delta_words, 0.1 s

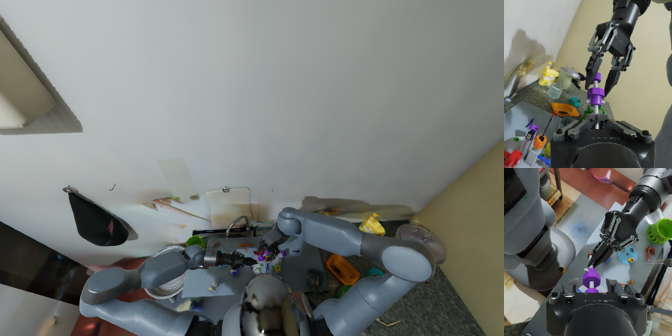R 47 944 340, -32 94 -10, -58 -11 81, 49. L 13 982 324, 98 18 -4, 4 -45 -89, 8. Camera 1313, 0 72 70, 100 1 0

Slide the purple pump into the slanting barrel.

R right 1 down 3 tipaway 0 close 31 L right 0 close 8
